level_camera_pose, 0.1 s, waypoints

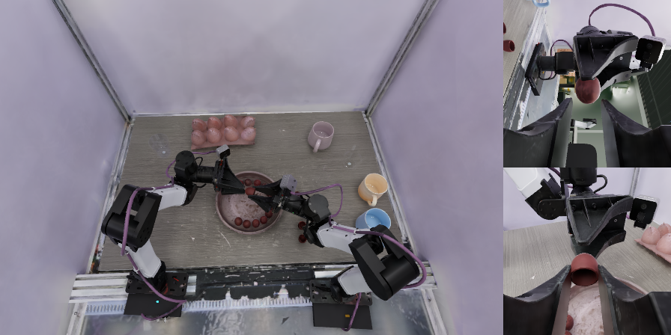R 11 777 362, -92 -18 34, 35 -1 94, 30. L -32 783 384, 100 0 -9, 0 -100 1, 33. Camera 1002, 0 86 50, 100 0 0
R503694340408482534535499594030 L492696346600500491500400501033

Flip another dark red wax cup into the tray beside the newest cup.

R503695341408484536536500593023
